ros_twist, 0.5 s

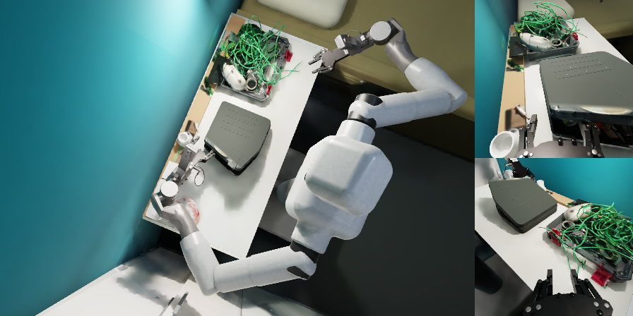R 184 -434 137, 61 61 -50, 71 -71 0, 30. L 437 14 91, -12 -86 -49, -99 14 0, 69. Camera 233 152 1397, 5 -11 -99, -90 -43 0

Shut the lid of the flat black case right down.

right_twist: {linear: {x: 0.000, y: 0.000, z: 0.000}, angular: {x: 0.00, y: 0.00, z: 0.00}}
right_gripper: {position: 0.030}
left_twist: {linear: {x: -0.006, y: 0.022, z: -0.060}, angular: {x: 0.32, y: -0.05, z: -0.09}}
left_gripper: {position: 0.070}
